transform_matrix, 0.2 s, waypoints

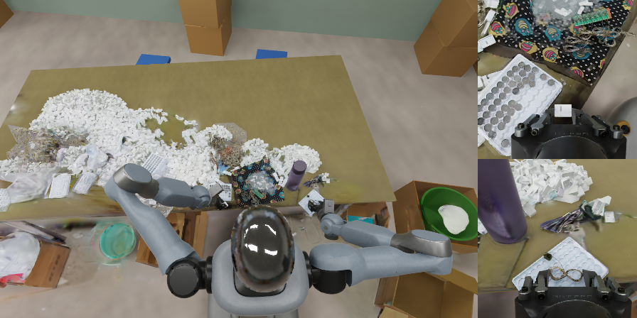R 388 -361 17, 65 -4 -76, -7 -100 -1, 51. L 398 126 20, 21 -32 -93, -84 -54 0, 26. Camera -86 41 1325, 50 0 -86, -4 -100 -2
right matrix: 0.760 -0.075 0.646 0.388 -0.064 -0.997 -0.040 -0.361 0.647 -0.011 -0.762 0.017; gripper: 0.051
left matrix: 0.499 -0.842 0.206 0.398 -0.780 -0.540 -0.316 0.126 0.378 -0.003 -0.926 0.020; gripper: 0.026

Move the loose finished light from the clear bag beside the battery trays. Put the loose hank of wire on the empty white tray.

right matrix: 0.763 -0.073 0.643 0.386 -0.063 -0.997 -0.038 -0.361 0.644 -0.011 -0.765 0.012; gripper: 0.044
left matrix: 0.498 -0.842 0.206 0.398 -0.781 -0.539 -0.316 0.125 0.377 -0.004 -0.926 0.017; gripper: 0.020
